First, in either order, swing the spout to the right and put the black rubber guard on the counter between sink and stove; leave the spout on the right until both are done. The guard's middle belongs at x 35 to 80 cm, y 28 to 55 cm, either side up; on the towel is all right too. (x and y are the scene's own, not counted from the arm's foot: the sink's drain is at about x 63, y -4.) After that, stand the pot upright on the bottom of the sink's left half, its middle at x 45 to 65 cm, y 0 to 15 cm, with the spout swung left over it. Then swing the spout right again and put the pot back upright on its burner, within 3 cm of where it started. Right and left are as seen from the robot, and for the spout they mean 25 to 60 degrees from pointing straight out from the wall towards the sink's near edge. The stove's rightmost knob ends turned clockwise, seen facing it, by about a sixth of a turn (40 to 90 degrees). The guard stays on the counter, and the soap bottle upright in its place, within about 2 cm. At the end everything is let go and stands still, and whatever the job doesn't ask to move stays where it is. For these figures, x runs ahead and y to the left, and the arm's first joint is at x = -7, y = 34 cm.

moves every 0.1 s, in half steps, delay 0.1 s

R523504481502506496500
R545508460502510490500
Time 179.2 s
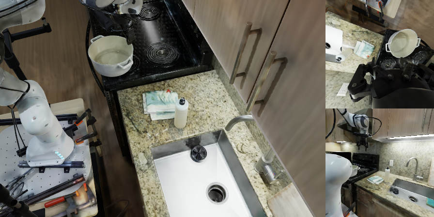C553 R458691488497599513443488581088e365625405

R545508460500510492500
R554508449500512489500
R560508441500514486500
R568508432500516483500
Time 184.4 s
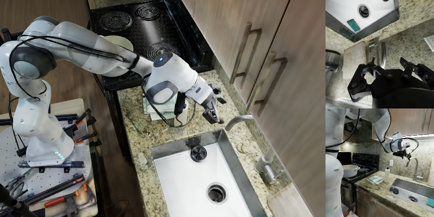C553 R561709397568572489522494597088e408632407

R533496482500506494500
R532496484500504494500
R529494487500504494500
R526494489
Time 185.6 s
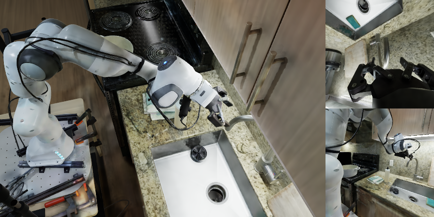C553 R566709394570570487525493596088e412634407

hold
hold
hold
hold
R518520496500500500487
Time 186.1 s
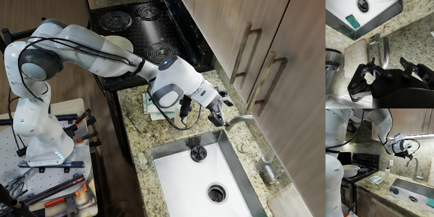C553 R567709394571570487525493596088e413634407

R541540494500500500487
R543540495500500500489
R554552482500498500481
R560556468497496500482
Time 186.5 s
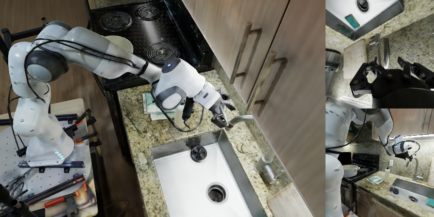C553 R570713394570570487525493597073e417636407

R553548463499494499484
R535534441494486500480
R515518425490478501486
R501502419490476501489
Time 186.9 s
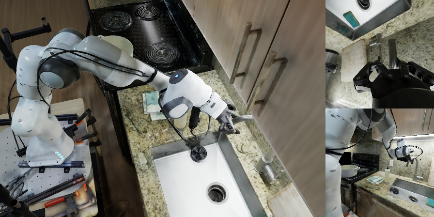C553 R576720389570570487522495597049e424641404

R497494407487474501500
R497492404487470501500
R498494414487470501500
R508494412486468500500
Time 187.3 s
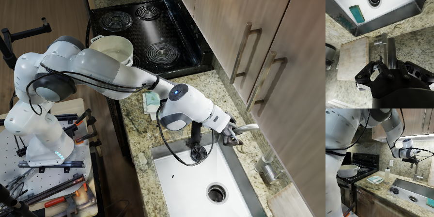C553 R575721375571570491510502599042e423642393

R516494413484466501500
R520496423487468501500
R530496422487466501500
R539496422487466501500
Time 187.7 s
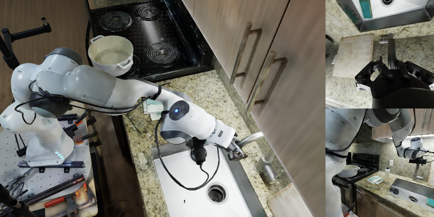C553 R576720362572570496497510599042e423646381

R541496428489466500500
R553494428489466500500
R560494429487464498500
R563492435489466497500
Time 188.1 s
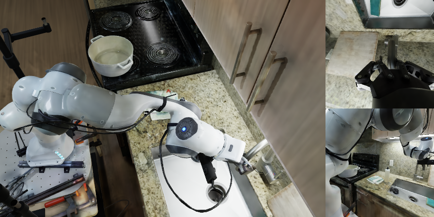C553 R581721350571570501483517597042e425653372

R571490438489466497500
R579490438487464495500
R578488443489466494500
R538500444492474494515
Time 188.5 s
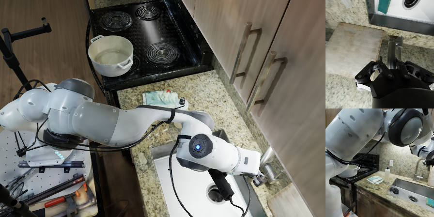C553 R588721342570571506470522593042e430662366

R499514446496482493515
R462524448496488496512
R436528467497486497516
R422532488497482500513
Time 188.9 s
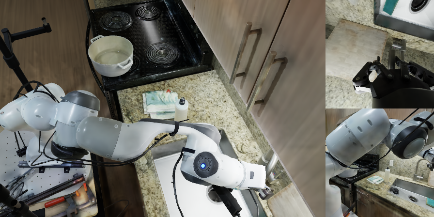C553 R590726333570571509463525589057e432671361

R413536510497478500513
R429522524499480501506
R438520551497476503508
R446522574494470506508
